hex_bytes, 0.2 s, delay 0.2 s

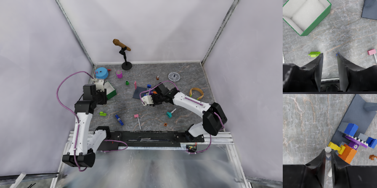R 46 841 410, -58 80 15, -22 -34 92, 11. L -289 734 392, 7 71 70, 99 1 -11, 27. Camera 971, -4 87 50, 100 5 0

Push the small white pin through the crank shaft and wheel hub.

7FC8FA81077A920939FFF800800800800800800AC4
